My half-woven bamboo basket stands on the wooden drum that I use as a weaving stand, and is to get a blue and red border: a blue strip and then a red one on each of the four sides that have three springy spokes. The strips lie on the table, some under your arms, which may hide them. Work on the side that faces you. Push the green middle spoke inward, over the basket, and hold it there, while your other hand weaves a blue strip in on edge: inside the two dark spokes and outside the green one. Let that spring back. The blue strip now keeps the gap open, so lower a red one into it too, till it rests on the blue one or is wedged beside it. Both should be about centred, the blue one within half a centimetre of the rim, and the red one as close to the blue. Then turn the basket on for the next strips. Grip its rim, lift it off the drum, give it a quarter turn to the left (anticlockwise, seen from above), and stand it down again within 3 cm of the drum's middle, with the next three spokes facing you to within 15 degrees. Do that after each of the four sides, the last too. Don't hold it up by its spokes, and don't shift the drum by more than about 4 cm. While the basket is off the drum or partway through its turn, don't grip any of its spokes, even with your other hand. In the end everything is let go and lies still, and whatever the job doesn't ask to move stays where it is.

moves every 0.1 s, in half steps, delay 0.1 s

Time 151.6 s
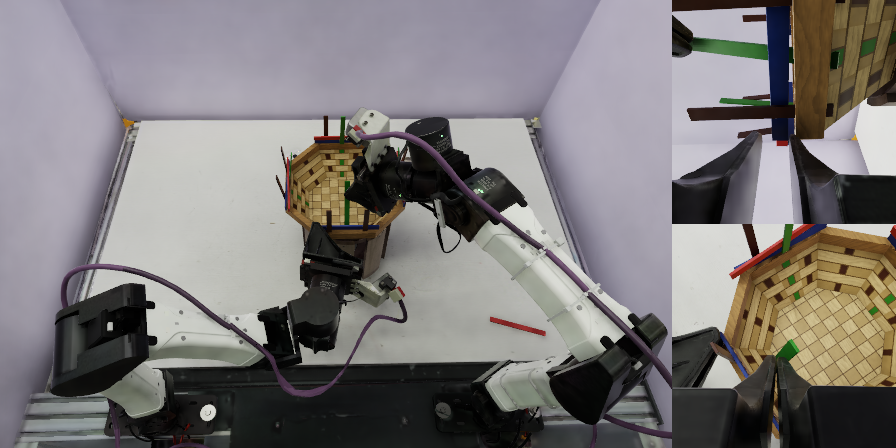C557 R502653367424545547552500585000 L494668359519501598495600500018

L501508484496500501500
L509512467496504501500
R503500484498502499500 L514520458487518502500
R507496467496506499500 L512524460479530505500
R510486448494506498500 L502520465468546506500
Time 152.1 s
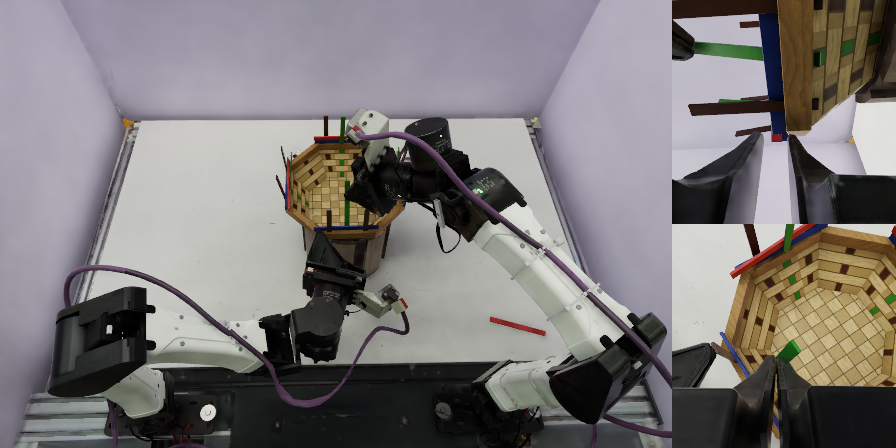C557 R502654367424546546552500585000 L496670355522504597493600498016

R515468439496510501500 L501512466460558505500
R532452450498520506500 L504510457451572508500
R547448463497530509500 L508512452445580511500
R561462483494544511500 L508514446442584514500
R568478494489556513500 L510506440440586513500
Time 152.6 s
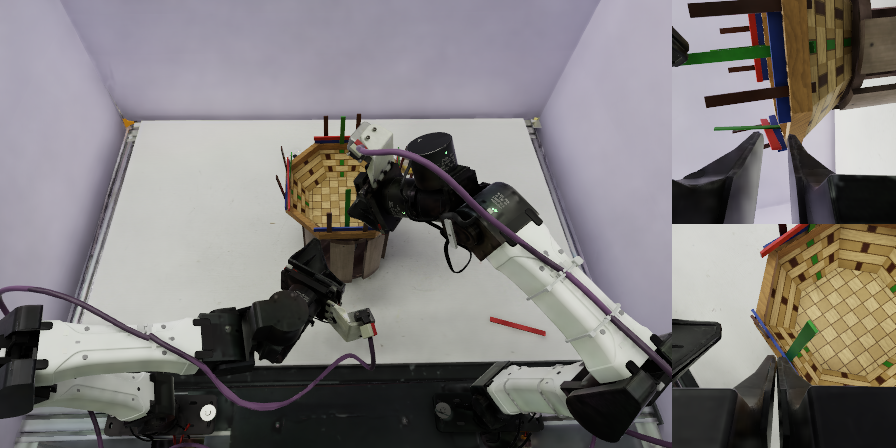C557 R504651357426548548556503583000 L494667348554522581489598481016

R577508497485568514500 L512492434440588509500
R588536497478580514500 L510484427440590507500
R594552492476586515500 L503480425443590506513
R598554492477592517500 L498474421446590504513
R599556494478594520500 L496470427451586502520
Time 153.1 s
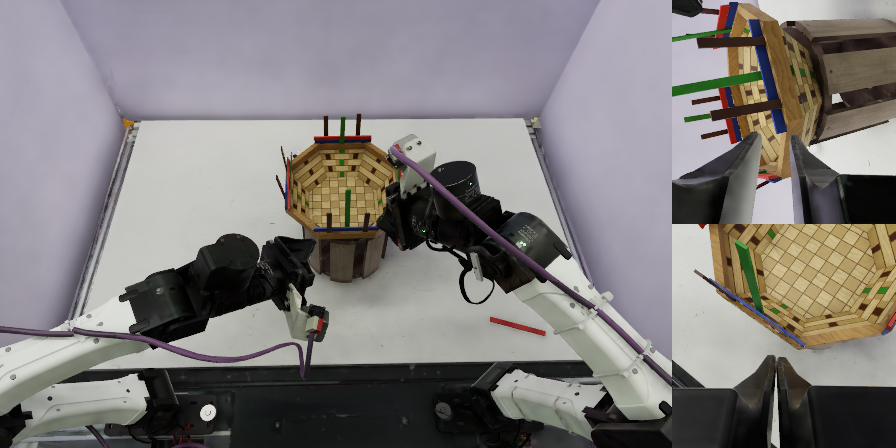C557 R518656355446551567582513556000 L492663343580543542474588460024

R599558494478594520500 L494466432453580501511
R597560494478594520500 L498474444458572500513
R596562493479592518500 L497478453462564499506
R594564491479592518500 L499482466466554499500
R595566489480592516500 L500484477469544498500
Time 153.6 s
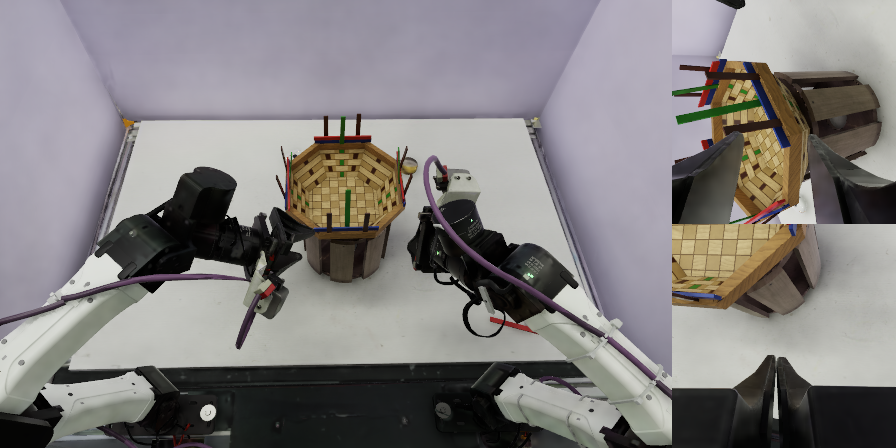C557 R533669352477559577596526508000 L490657341587550503458578453044

R596568487480590516500 L501488484475532498500
R598568487480590514500 L500492487477524498500
R600568486480590514514 L500490483484516497500
R602568487481592512507 L500486483489510496500
R600570486480590510510 L498486480491508495500
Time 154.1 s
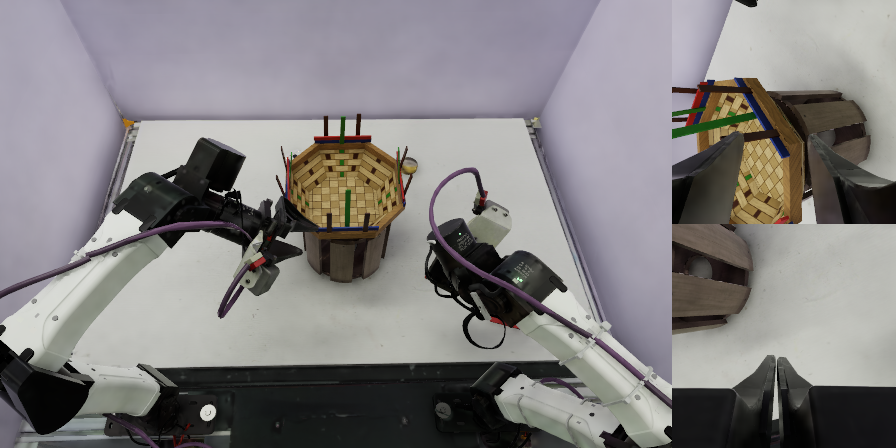C557 R547684349507571570586531460005 L491657343585551487450572452044

R598572486478588507500 L498484482491506495500
R599570484478588507508 L500484483492506493500
R597572483477586507506 L499482485492506493500
R594572480477586507510 L500484487494504494500
R589572480478584509507 L499488491495504496500
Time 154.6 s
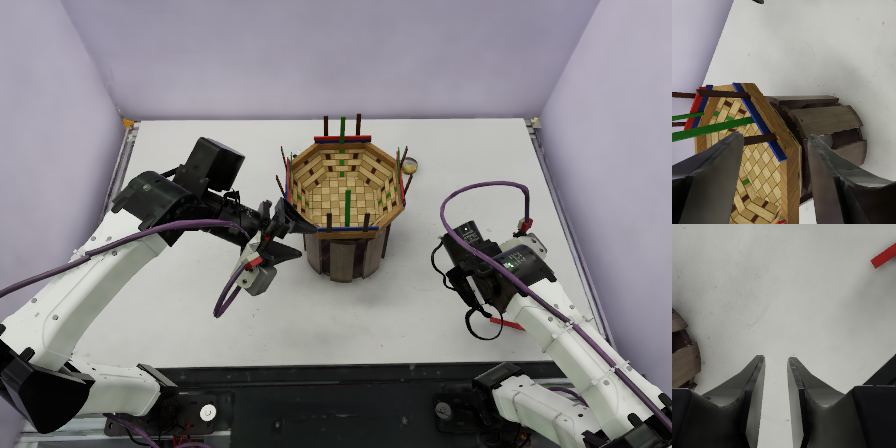C557 R564698347533581548553526419015 L491656342585550485450571451044

R584572478478582509511 L500496494
R582572478478580509507
R572566481480572508510 L502504501
R565560484483566507506 L501504503
R553552487487558506505 L501504504
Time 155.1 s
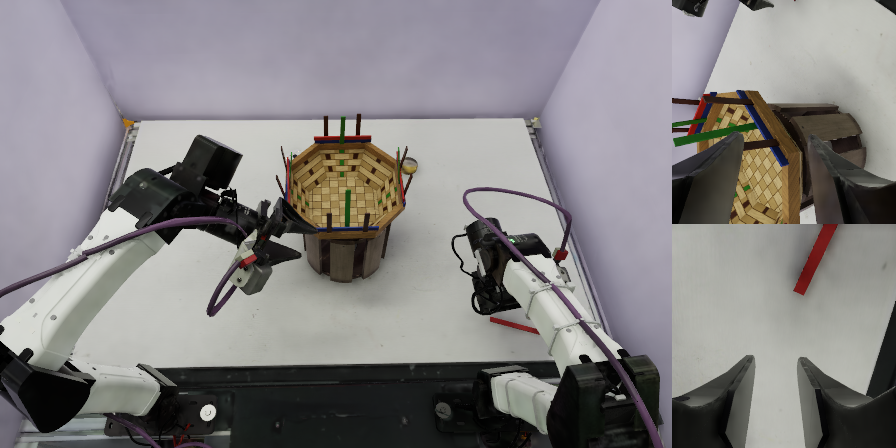C557 R579713343544589513507511401029 L491655340586548482450571450044

R547550487488554504500 L501502503
R536546487490546503500
R527546488491540501500
R517540487491530501500
R513534486490524499500
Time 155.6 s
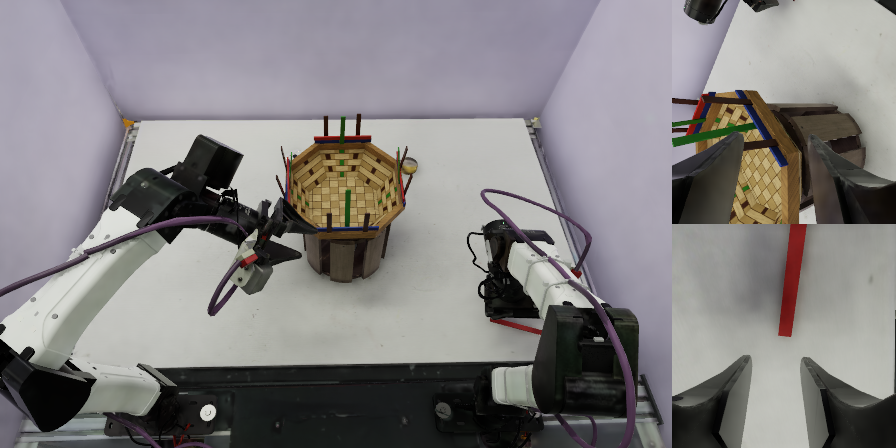C557 R586723342542591494480503402032 L491655340586548482450571450044

R511520487494516498500
R511508487494512498500
R511500487497510497500
R511498487497508497500
R509498486497508497500
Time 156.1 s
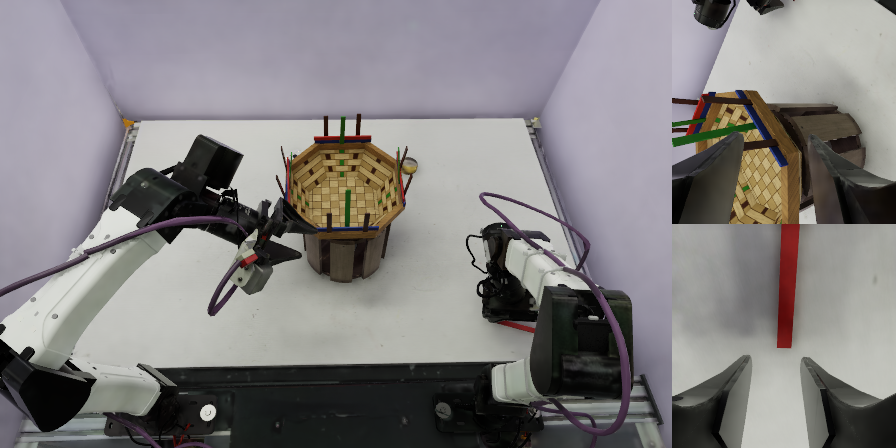C557 R586727342540591490475501403032 L491655340586548482450571450044

R509498486497508497500
R509498486494506498500
R507498486494504498500
R505498487494502498500
R503498491
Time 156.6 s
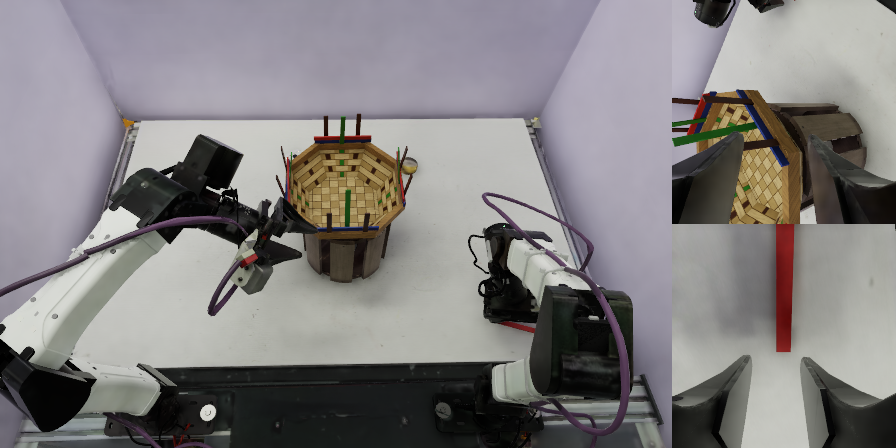C557 R587727341540591489472501404032 L491655341586548482450571450044

R502498494
R503498497
hold
hold
hold
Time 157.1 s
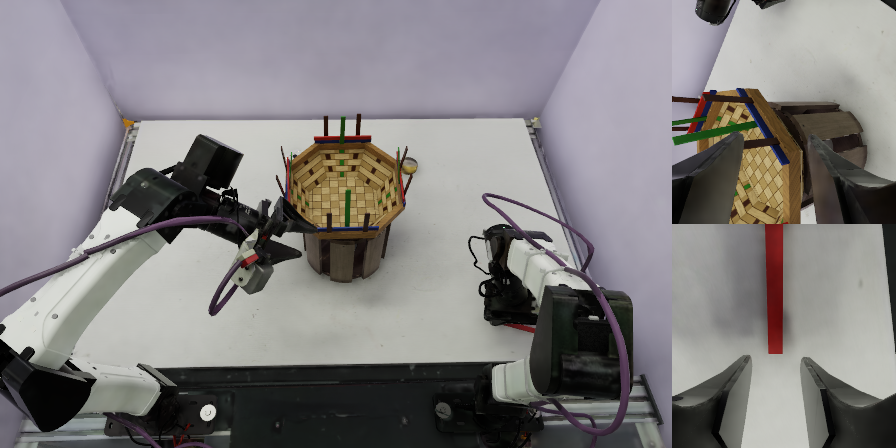C557 R587726340540591487471499404032 L491655341586548483450571451044

hold
hold
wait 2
R496510505503500499500
R495520509504502499500
R495526507
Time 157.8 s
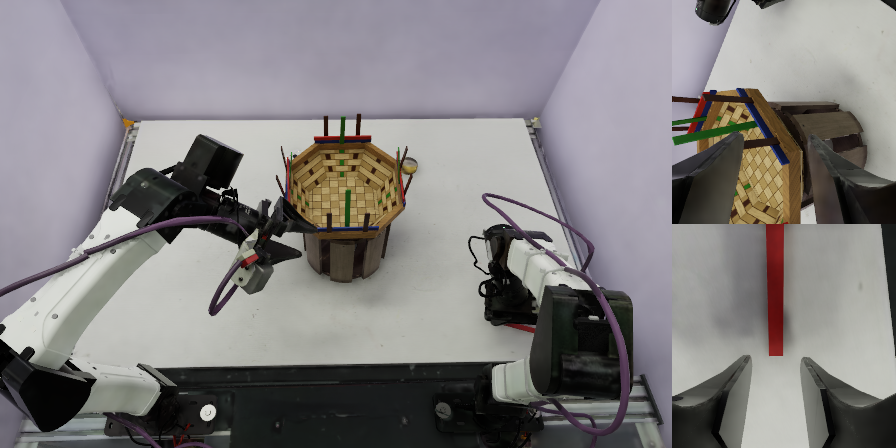C557 R588727340541590487471499404032 L491655341586548483450571451044

R495528507
R497524509
R497520509
R497518509502500501500
R497518508
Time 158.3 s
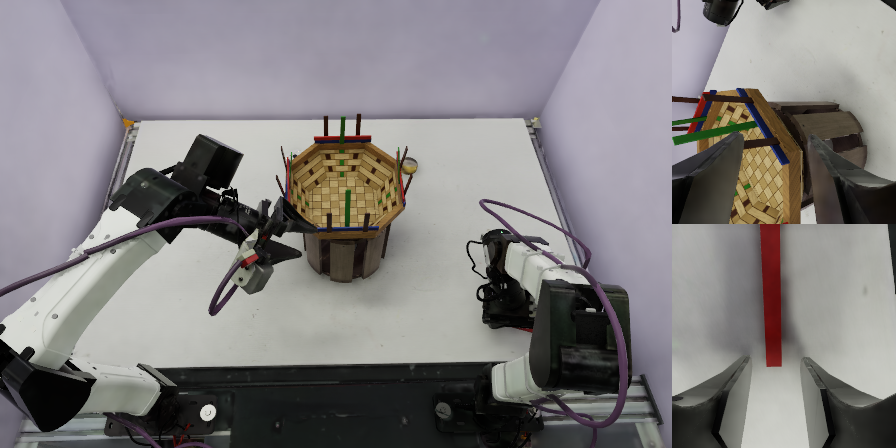C557 R588730339541590486470499405032 L491655341586548483450571451044

R496516505
R496514505
R496508505
R496504505
R496504505
R496506505
R496504505
R496506505
R496504505
R496504505
R496504505
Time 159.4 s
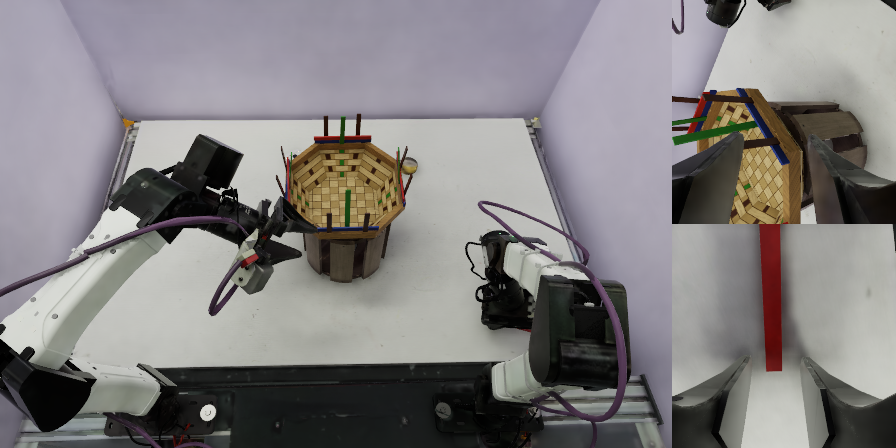C557 R588731340541590486470499405032 L491655341586548483450571451044

R496504505
R497504503
R497504501
R497504501
R496504501
R497504501
R497504501
R497508501
R497510501
R497510501
R497510501
R497510501
R497510501
R497510501501500503468
R497510501501500503468
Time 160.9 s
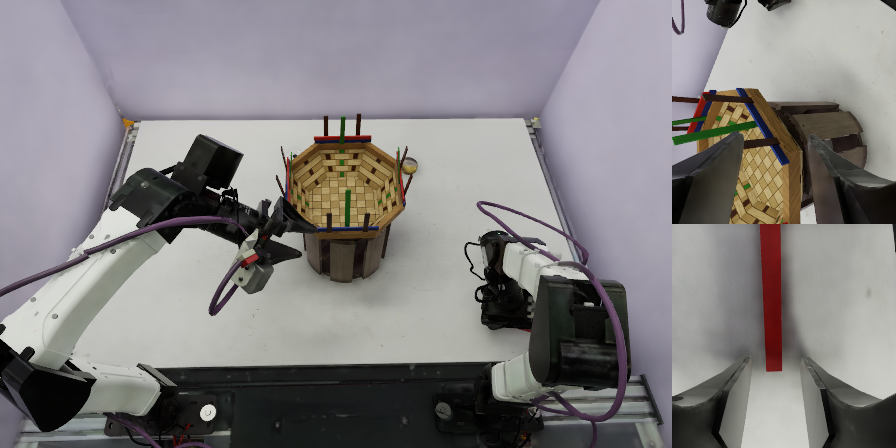C557 R588731339542590486470499405028 L491655341586548483450571451044

R497510501501500503478
R496510501501500503491
R496510501501500503491
R496510501501502503491
R499494497497486503491
R501478492493470502491
R498458489493452495491
R494438487493440489491
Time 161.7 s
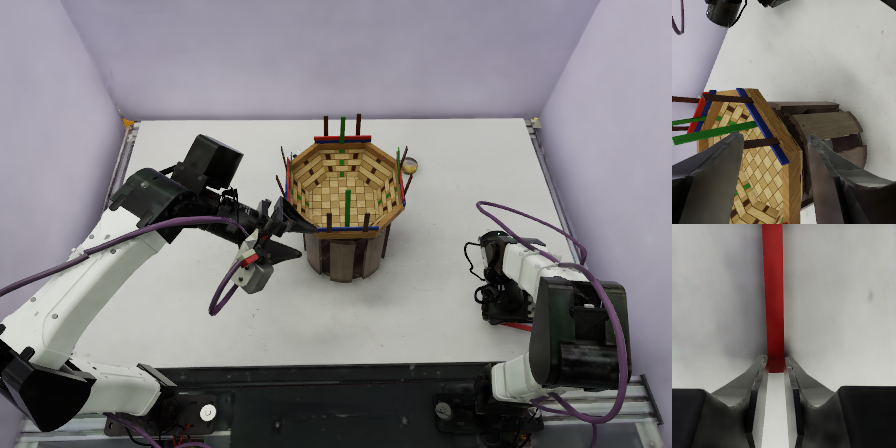C557 R588731340543590488475499403010 L491655341586548483450571451044

R486422485494426481491
R483416475490420473491
R483414471488418468491
R483412471487418466491
R484410473488418462491
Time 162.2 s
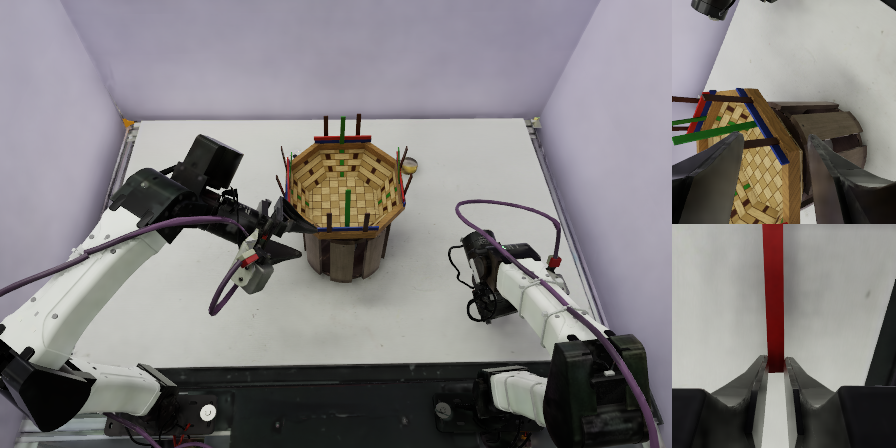C557 R582719340551585512519503402010 L491655341586548483450571450044

R482406479492418461491
R483402483495420460491
R484402484497420461492
R484402486497422459491
R484400486500422458492
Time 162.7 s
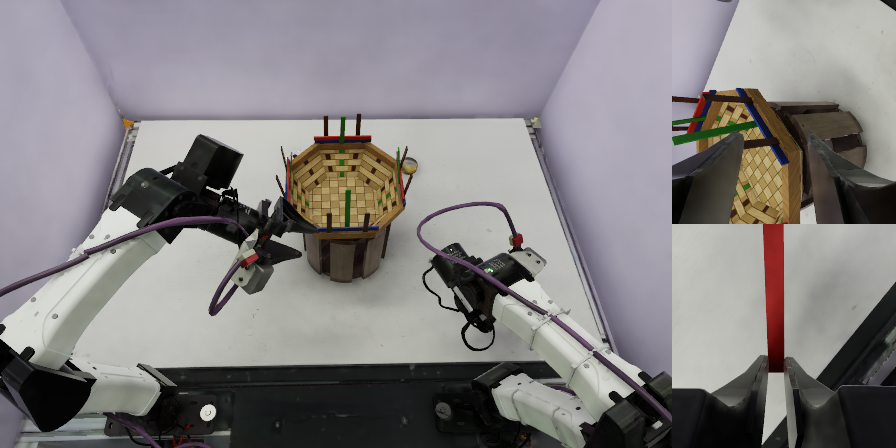C557 R573706337552576540566495425010 L491655341586548483450571450044

R482398490501422456492
R482398492503424455492
R482398496506426451492
R479396499509426450491
R477394505512426447492
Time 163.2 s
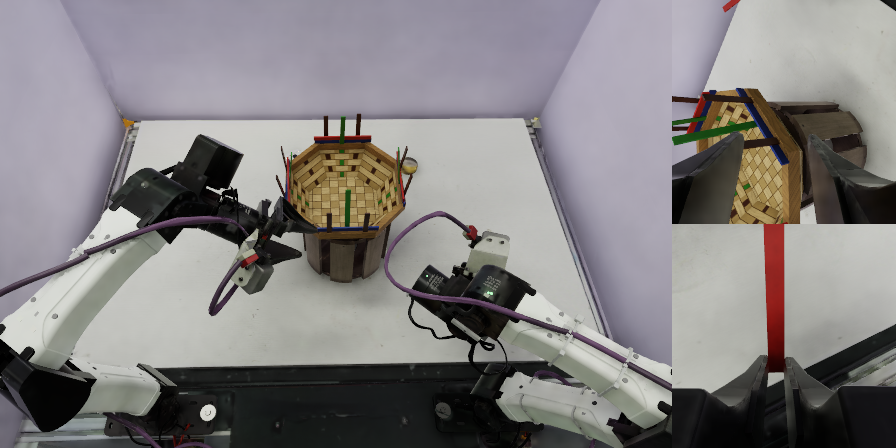C557 R563692336538565565592480466010 L491655341586548483450571450044

R474392508515426446492
R470392513517426440492
R467392516520426437492
R460390522523428434492
R455388525527430433492
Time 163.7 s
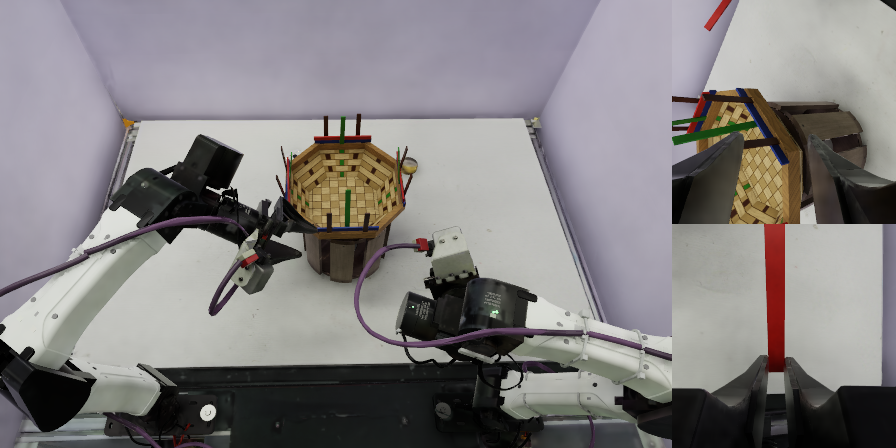C557 R553677336517552584589456509010 L491655341586548483450571450044

R448384528534432432492
R438382531539432431492
R431380535542434434492
R425378538545436437492
R424380537549438443492
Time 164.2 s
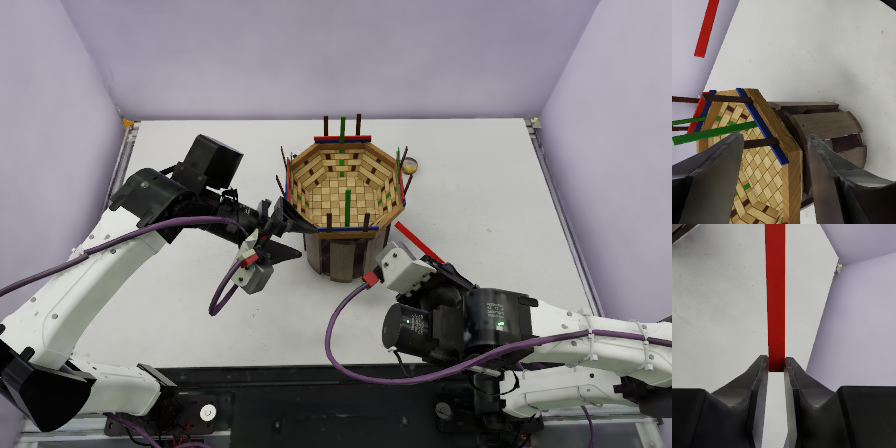C557 R541663340495536593555423533010 L491655341586548483450571450044

R424384537553438446492
R424396537553440451492
R419400537552442455492
R419408537549444462492
R424412537547448470492
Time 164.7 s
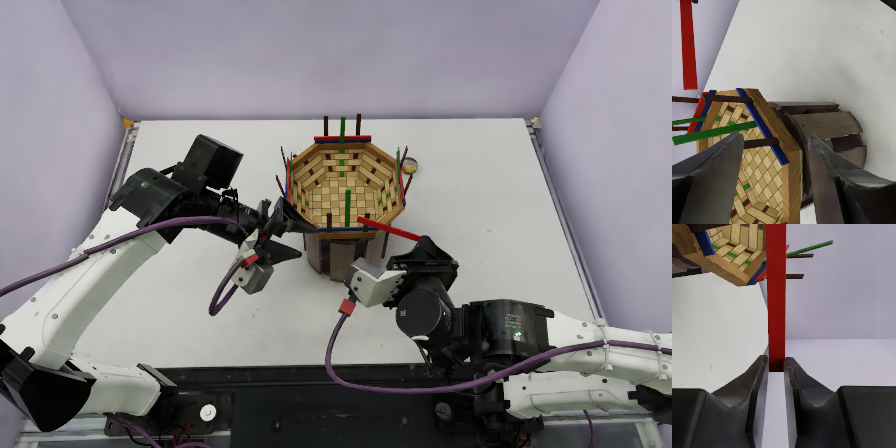C557 R530653344473520594521406526010 L491655341586548483450571450044

R430422537544454477492
R435430535542460483492
R444454540538468488492
R451474544537476490492
R463486540529484495492
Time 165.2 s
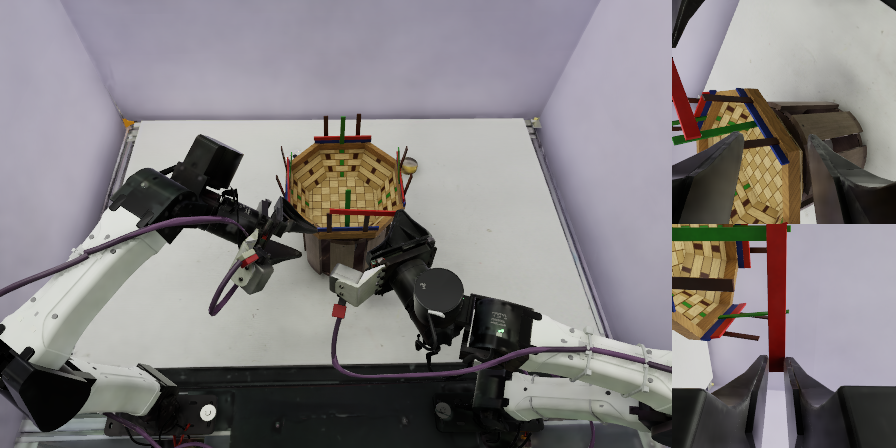C557 R520648352457508590500400509010 L491655341586548483450571450044

R472492533522488497492
R481474517516490503492
R491464507514492507492
R493464502511492506492
R496466501510494508492
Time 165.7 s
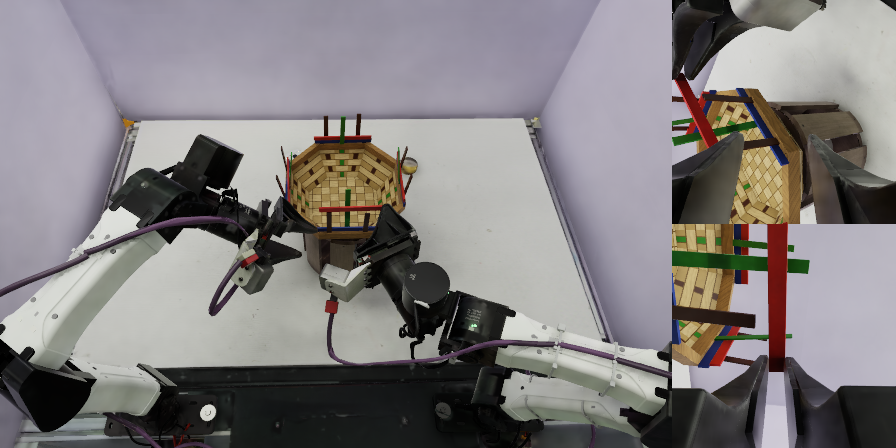C557 R516652357455505589493400503010 L491655341586548483450571450044

R497468501508494507492
R499470502508496507492
R499474502506496506492
R500476500504498506492
R501482498
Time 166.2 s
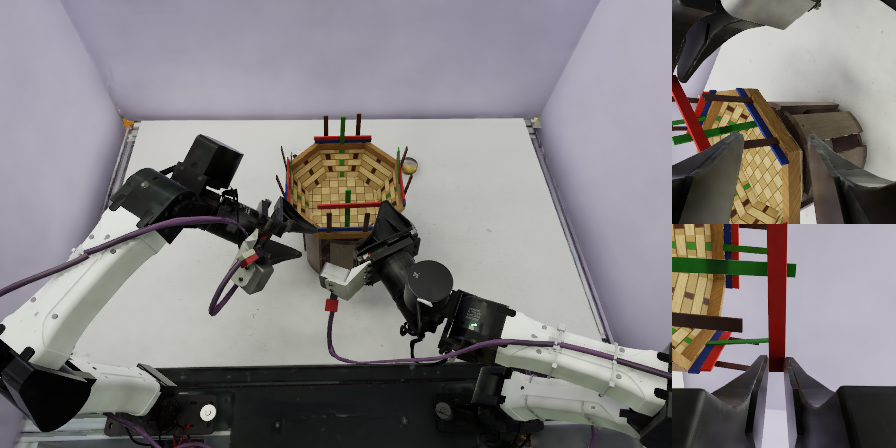C557 R516650358453502588495400500010 L491655341586548483450571450044

R503486499
R503488499
R502490501
R500492500
R500492500
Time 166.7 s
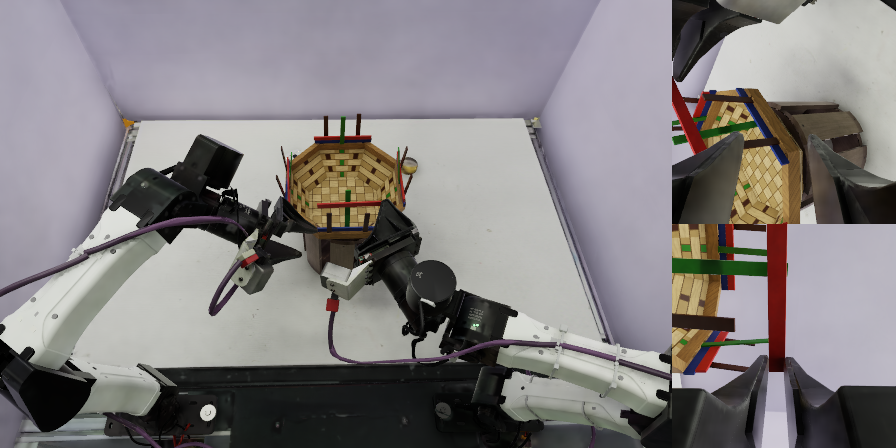C557 R516649357452501588496400499010 L491655341586548483450571450044

R500492500
R500496500
hold
R500504500
R500504500
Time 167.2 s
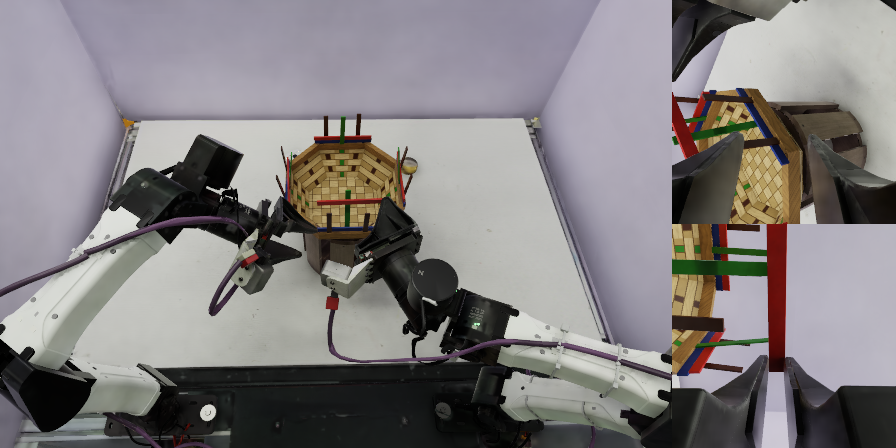C557 R516648357452500588497400499010 L491655341586548483450571450044

R500504500
R500504500
R500504500
R500504500
R500504500
R500504500
R500508506500498500492
R498512512
R499522515
R500532513501500503492
R495548507
R493564502501498503492
R490578499
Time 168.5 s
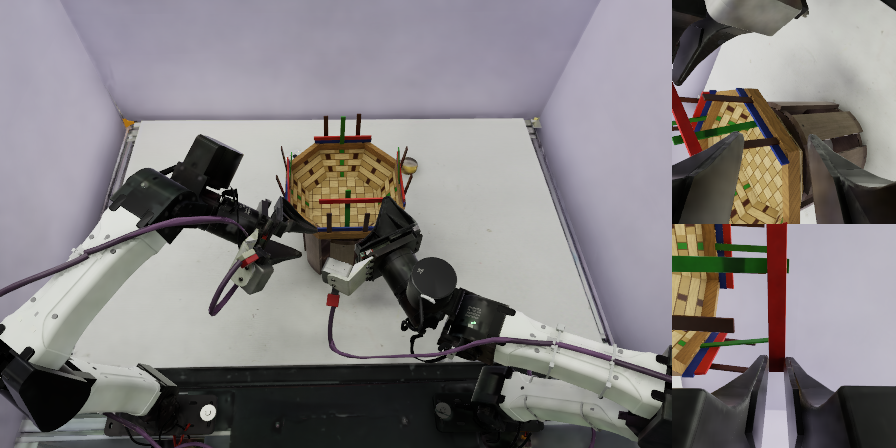C557 R516651359453500588497400499010 L491655341586548483450571450044

R489584496
R489574494500498500492
R494562494
R496532492
R501518492
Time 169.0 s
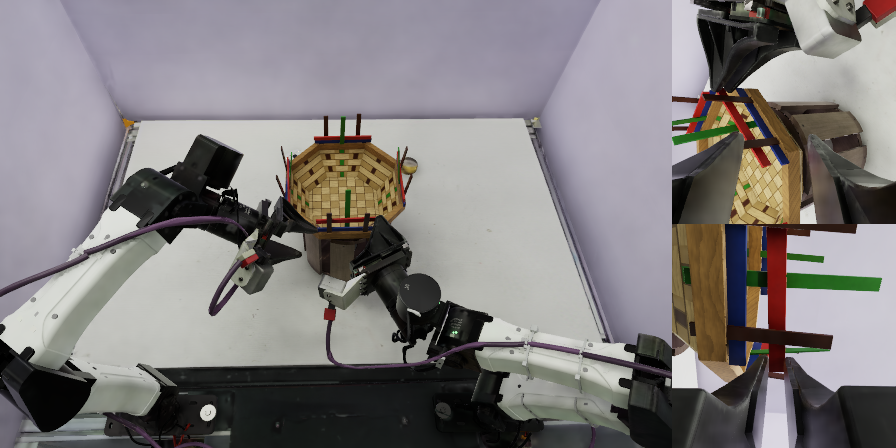C557 R515665360453503588494400500010 L491655341586548483450571450044

R502512494
R502512494
R502516494
R502518494
R501518496
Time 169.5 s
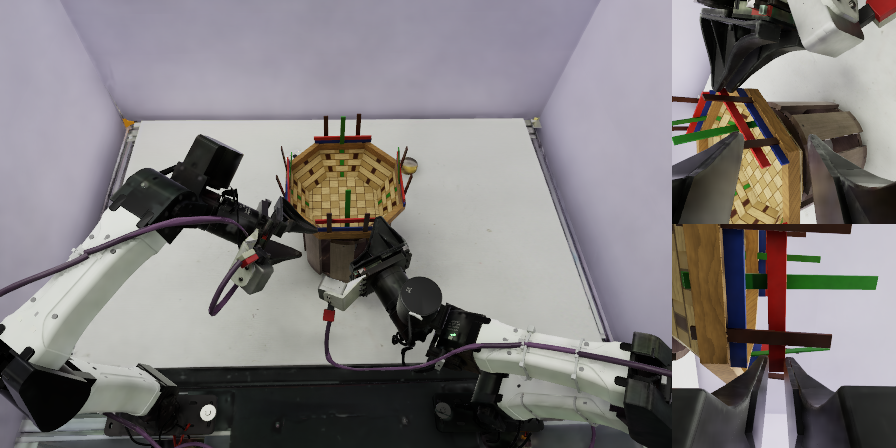C557 R515665359452500588497400499010 L491655341586548483450571450044

R503510499
hold
hold
hold
hold
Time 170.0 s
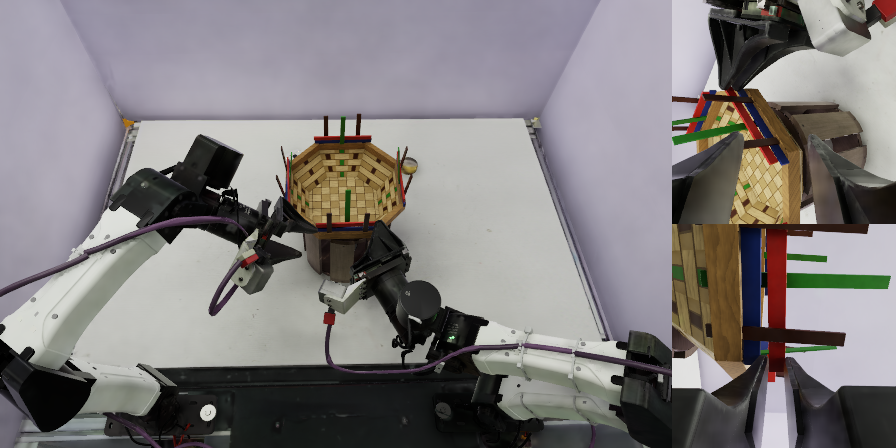C557 R515666359453501588497400499010 L491655341586548483450571450044

hold
R500498500499500497507 L494510498503500499500
L488518498505502498500
R500496500499500497514 L486530516507502498500
R500496500499500497507 L487530542512502496500
R506494502501502498505 L492538571510500497500
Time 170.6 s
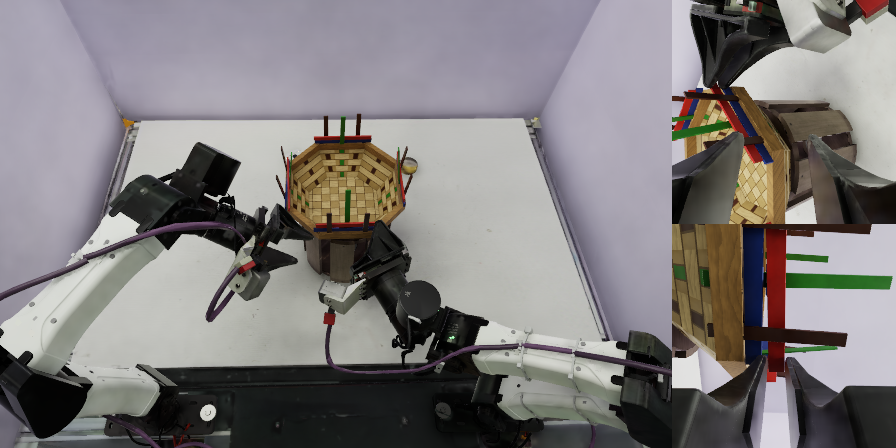C557 R515666359453501588497400499015 L488659340585550483449570450044

R509500503499506496500 L497550588507500498500
R509500486499506496500 L505552584503500499500
R509502467498506495500 L509544571503500497500
R517502457498502495500 L513526547506502496500
R529506459498500493500 L517516531506502494500
